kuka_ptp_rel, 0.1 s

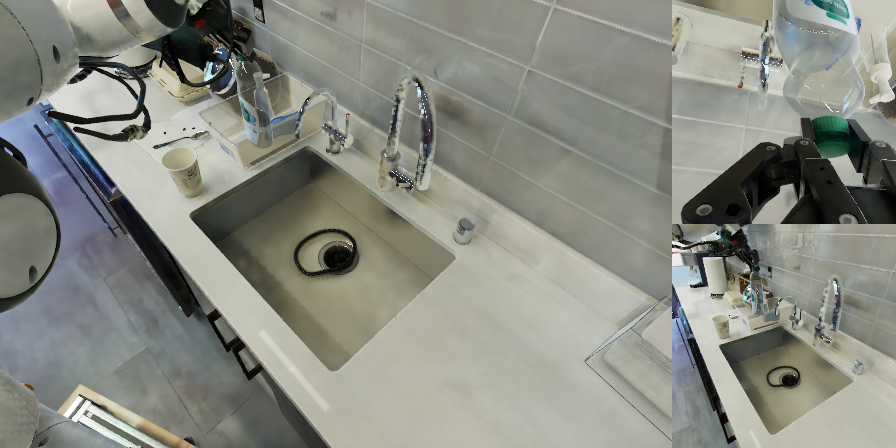R joints 2 3 13 -100 -23 134 36, 700 134 374, 56 -11 -82, 18 98 0, 29. Camera 71 -327 762, 58 24 -77, 39 -92 0

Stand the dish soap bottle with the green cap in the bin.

PTP_REL {A1 0.41, A2 1.79, A3 0.39, A4 2.14, A5 0.02, A6 -0.24, A7 -0.92}
GRIP(0.0)
